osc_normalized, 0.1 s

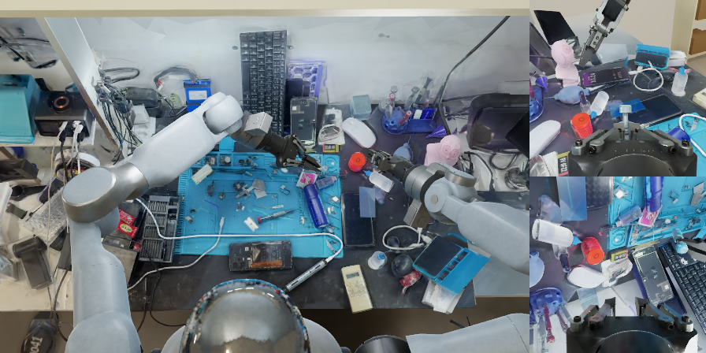R 527 -296 177, 68 34 -65, -5 90 43, 26. L 501 -167 130, -23 -81 -54, -94 34 -10, 7. Camera 14 -15 1269, 38 -1 -93, -1 -100 1

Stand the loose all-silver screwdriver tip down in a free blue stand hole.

[-0.031, 0.057, -0.003, 0.018, -0.007, -0.005, 0.50, 0.015, -0.006, 0.015, -0.020, 0.038, 0.031, 1.00]
